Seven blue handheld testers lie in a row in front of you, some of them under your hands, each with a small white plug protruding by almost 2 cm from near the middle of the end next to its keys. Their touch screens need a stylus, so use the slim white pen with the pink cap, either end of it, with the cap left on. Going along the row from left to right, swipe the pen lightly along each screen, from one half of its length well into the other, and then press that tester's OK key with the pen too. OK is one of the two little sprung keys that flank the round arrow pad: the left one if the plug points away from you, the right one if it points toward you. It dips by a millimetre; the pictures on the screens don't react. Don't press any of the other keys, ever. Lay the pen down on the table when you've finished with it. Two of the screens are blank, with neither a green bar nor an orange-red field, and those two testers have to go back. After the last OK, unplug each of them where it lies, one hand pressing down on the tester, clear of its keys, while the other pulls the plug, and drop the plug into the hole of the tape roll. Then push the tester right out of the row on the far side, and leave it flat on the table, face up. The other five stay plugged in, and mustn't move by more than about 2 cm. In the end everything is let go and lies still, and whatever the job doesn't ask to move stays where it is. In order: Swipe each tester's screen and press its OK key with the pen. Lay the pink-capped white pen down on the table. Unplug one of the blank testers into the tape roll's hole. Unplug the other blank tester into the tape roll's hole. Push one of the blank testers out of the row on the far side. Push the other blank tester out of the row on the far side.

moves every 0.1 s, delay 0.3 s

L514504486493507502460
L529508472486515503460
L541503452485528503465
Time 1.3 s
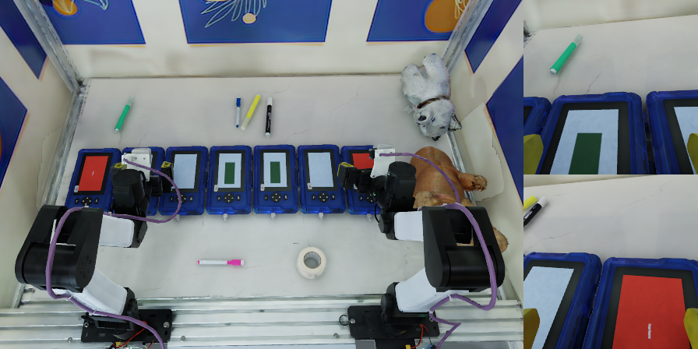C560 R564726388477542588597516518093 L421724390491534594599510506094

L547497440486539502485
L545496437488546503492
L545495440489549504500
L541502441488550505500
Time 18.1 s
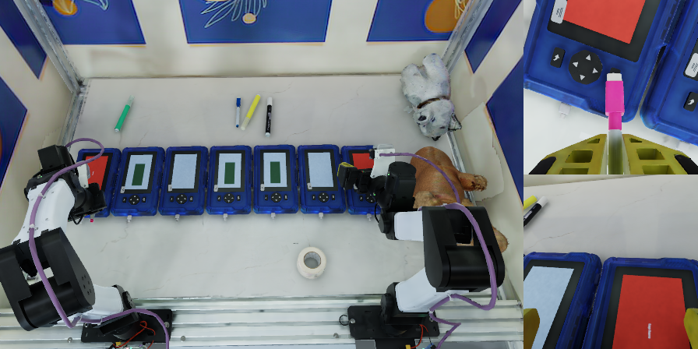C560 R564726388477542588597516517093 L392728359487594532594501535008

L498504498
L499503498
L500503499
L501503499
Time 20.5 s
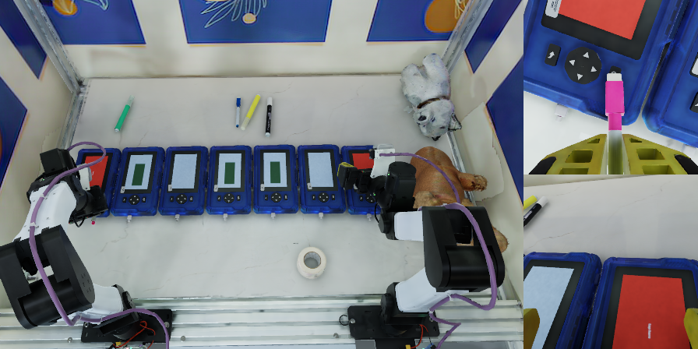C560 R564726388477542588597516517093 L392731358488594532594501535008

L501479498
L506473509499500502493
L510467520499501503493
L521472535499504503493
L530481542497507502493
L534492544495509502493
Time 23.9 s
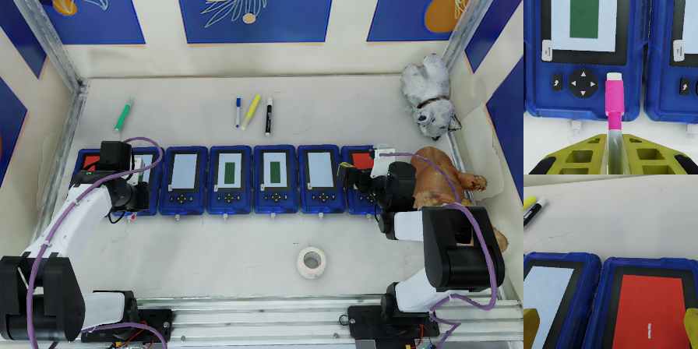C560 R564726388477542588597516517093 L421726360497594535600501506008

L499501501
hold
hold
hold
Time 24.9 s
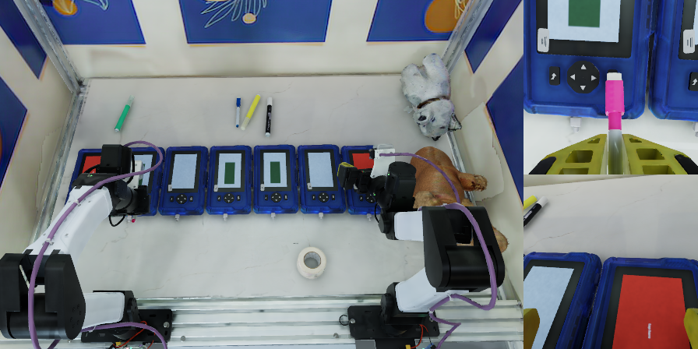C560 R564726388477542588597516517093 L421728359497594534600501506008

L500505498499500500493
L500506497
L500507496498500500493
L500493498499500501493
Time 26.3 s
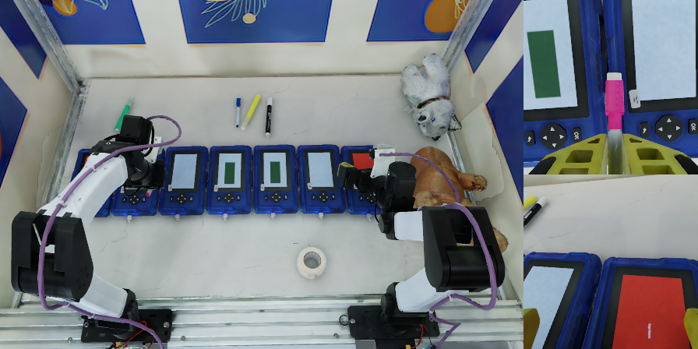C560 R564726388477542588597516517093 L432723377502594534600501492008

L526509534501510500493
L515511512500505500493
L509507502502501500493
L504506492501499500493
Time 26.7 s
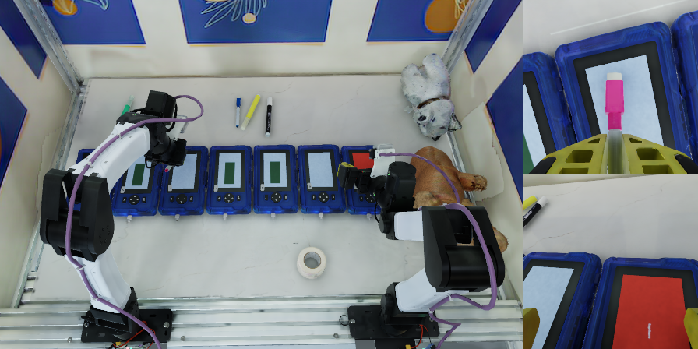C560 R564726388477542588597516517093 L442725392506594533598501478008

L501510484499498501493
L499504479499497502493
L496502473499497504493
L497501464498497504493
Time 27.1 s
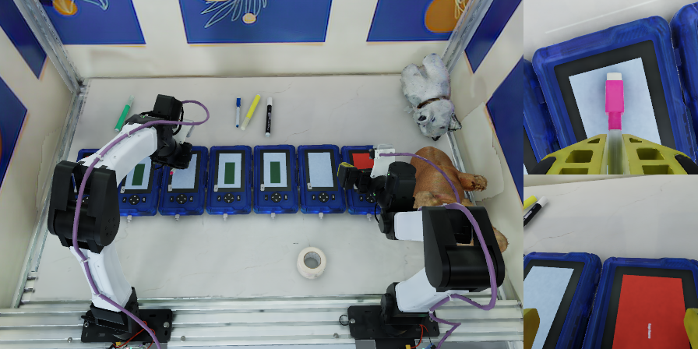C560 R564726388477542588597516517093 L444731392506595531597501476008

L497501458497498504493
L497501456496498504493
L496501457496498504493
L496501459497497504493
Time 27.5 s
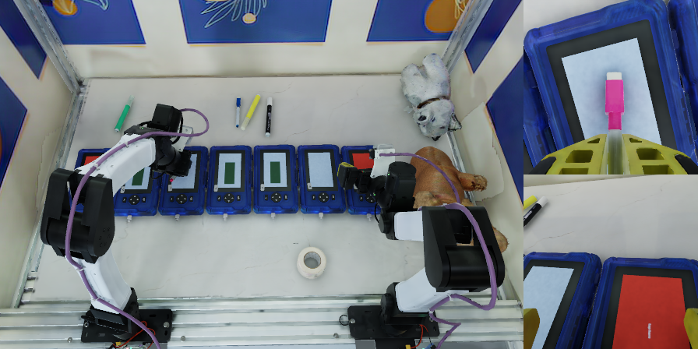C560 R564726388477542588597516517093 L444731387507594534597501476008

L496501460497497504493
L495492465497496503493
L495484469497494503493
L501478467498495502493
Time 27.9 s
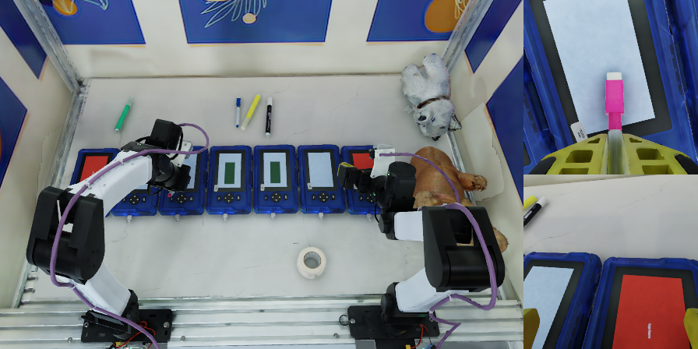C560 R564726388477542588597516517093 L444732376507594533597502476008

L508474462499496502493
L511480461500498503493
L509488463499498505493
L501502476499496505493
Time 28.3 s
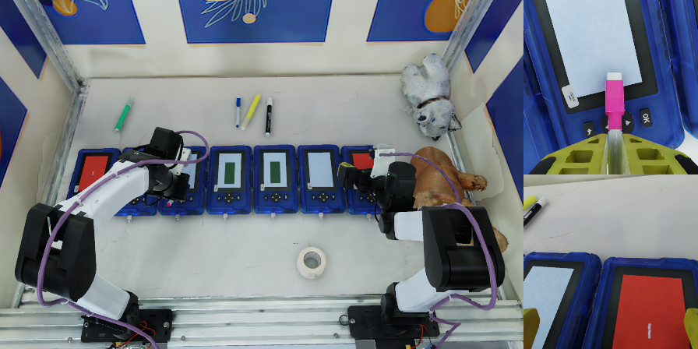C560 R564726388477542588597516517093 L445728369507594533597501477008

L497509489500495505493
L493509496500497503493
L496504501500500500493
L498500503
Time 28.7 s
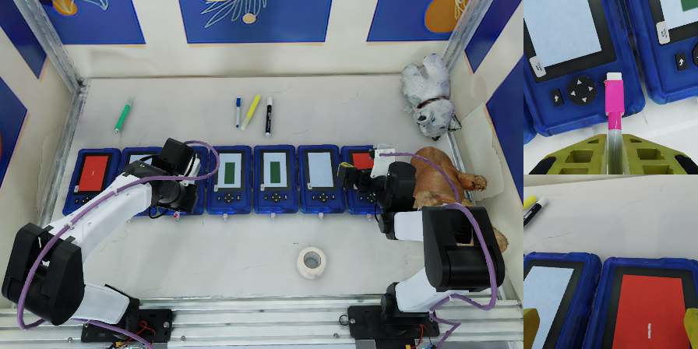C560 R564726388477542588597516517093 L451726360508594532597501475008

L499499503
hold
hold
hold
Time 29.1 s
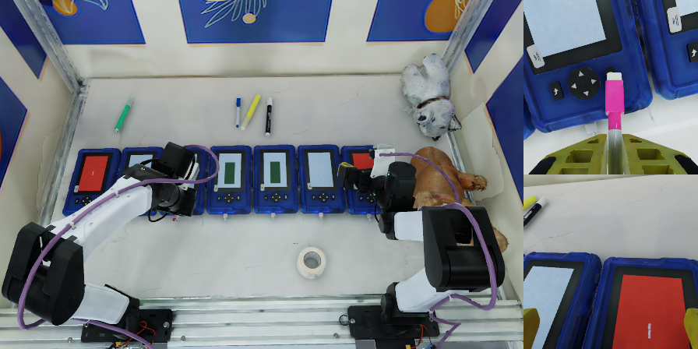C560 R564726388477542588597516517093 L450728360507595531597501475008

L499504501
L499509501
L500511500
L500511500
L500507499500499500493
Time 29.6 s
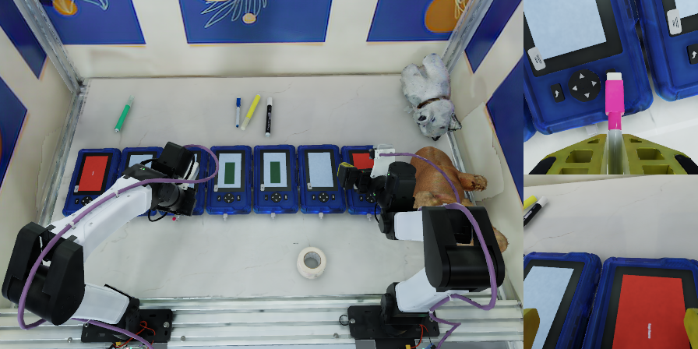C560 R564726388477542588597516517093 L450728360507595532597502475008

L499506497499499500493
L499506496
L499506496498499501493
L499492497499499500493
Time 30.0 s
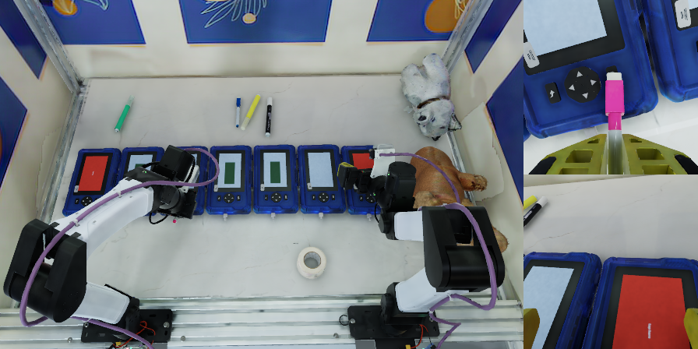C560 R564726388477542588597516517093 L449731359506595531597502475008

L499478498500500500493
L509472508500503500493
L519467517500507500493
L529472532500511501493
L533484539497514502493
L536493542496515502493
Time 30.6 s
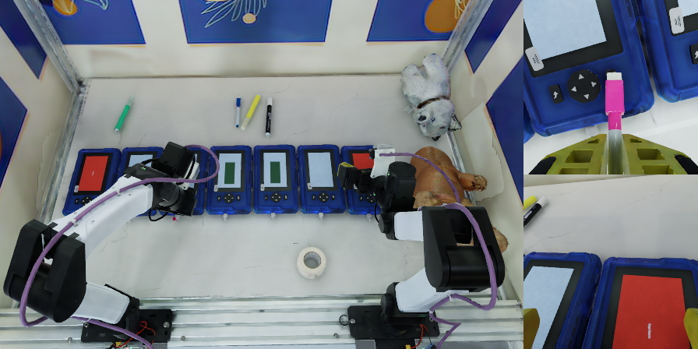C560 R564726388477542588597516517093 L450727362507594532597501474008

L537496544496515502493
L538498544496514501493
L539501542496514501493
L534507535498512500493
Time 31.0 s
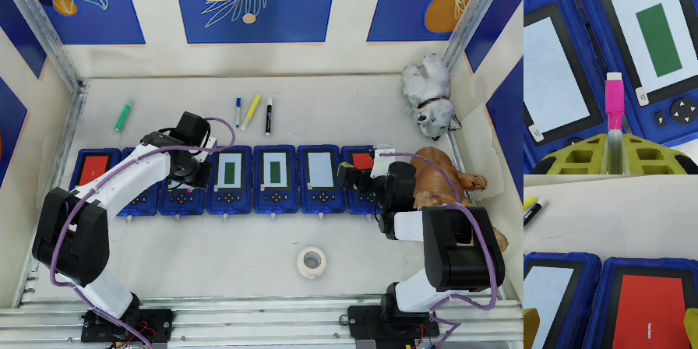C560 R564726388477542588597516517093 L461722378511594532593502464008

L529512527500510500493
L516510507499504500493
L507506495500500500493
L502505488500499501493
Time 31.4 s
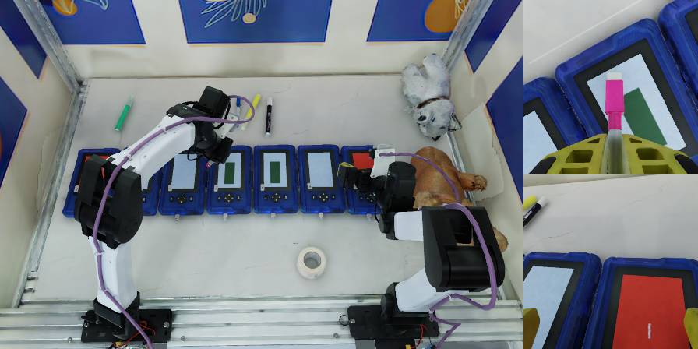C560 R564726388477542588597516517093 L472725395515594531589501454008

L498510483499498503493
L498503479500498503493
L498499474500498503493
L498499465499498503493
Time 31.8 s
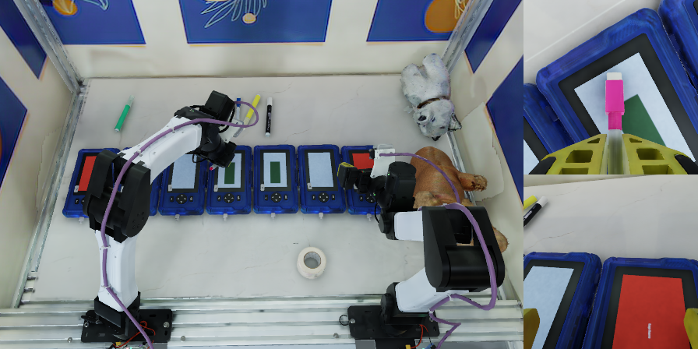C560 R564726388477542588597516517093 L473731394514595528588501452008

L498499459498498503493
L498498458498498503493
L497499459498498503493
L496499461499498503493
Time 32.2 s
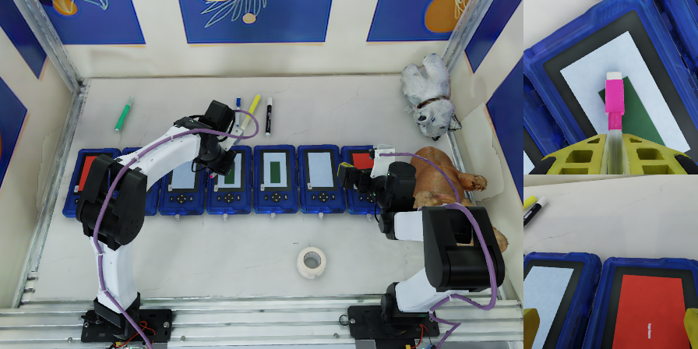C560 R564726388477542588597516517093 L473732389514594529588502452008

L496499463499497503493
L496489468499496502493
L496479474500494502493
L502474470500495502493
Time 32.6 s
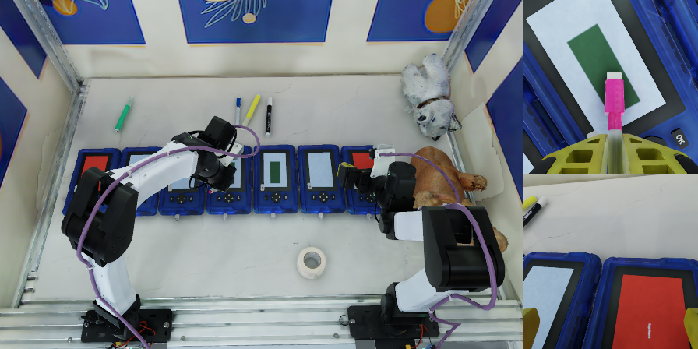C560 R564726388477542588597516517093 L473732377514595528587501451008

L507470464501496502493
L509477461501497503493
L507485463501497505493
L501500478501496505493
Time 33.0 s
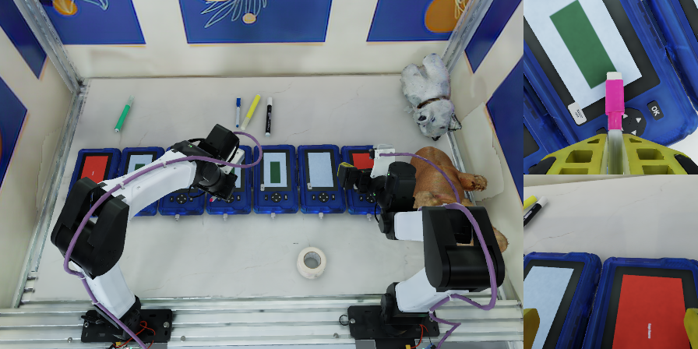C560 R564726388477542588597516517093 L475728371515595529588500453008

L497509492501496504493
L493508499500497502493
L495505503500500500493
L497502504
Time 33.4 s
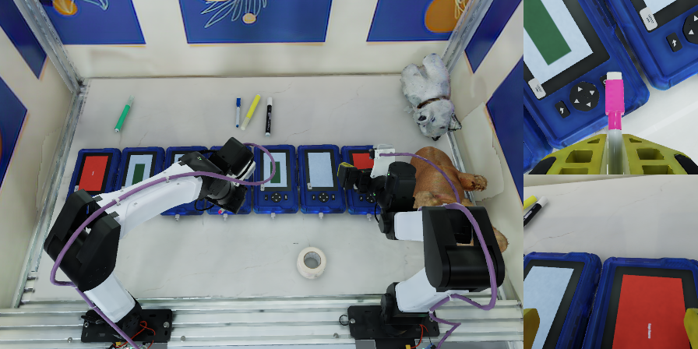C560 R564726388477542588597516517093 L480726361515595528587501451008

L497501503
hold
hold
hold
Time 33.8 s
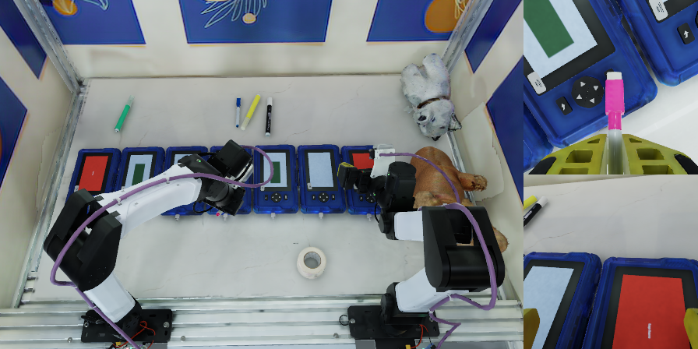C560 R564726388477542588597516517093 L479728361514595528587501451008

L500506499
L500511499
L500513499
L501511500
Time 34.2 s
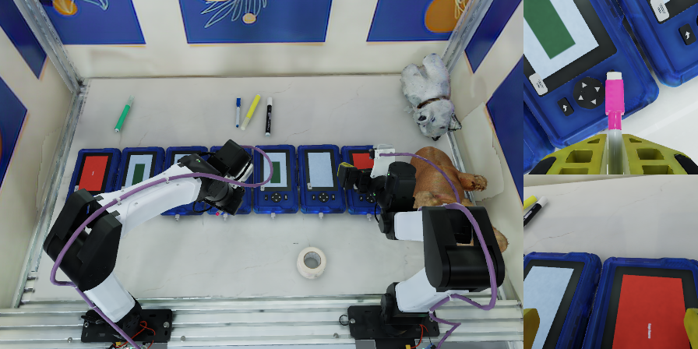C560 R564726388477542588597516517093 L479728361515595528587501451008

L500508500499500500493
L499507498499500501493
L499507497
L498508497498500501493
